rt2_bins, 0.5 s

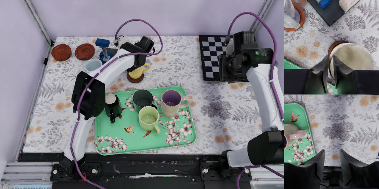R 302 -296 237, 48 1 -88, 0 -100 -1, 33. L 475 100 110, 58 41 -70, 59 -81 2, 7. Camera -182 7 948, 51 2 -86, 0 -100 -3

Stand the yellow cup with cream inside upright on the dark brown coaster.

0 128 128 128 128 128 128 157 128 128 127 128 128 128 255
